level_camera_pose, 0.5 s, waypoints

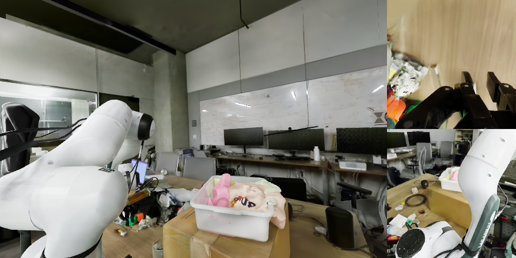R -396 510 927, 2 100 1, -54 2 -84, 23. Camera 602, 0 -1 100, 100 5 0
R401628482502600501446502416023

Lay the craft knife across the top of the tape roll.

R384634493501600500449500414024
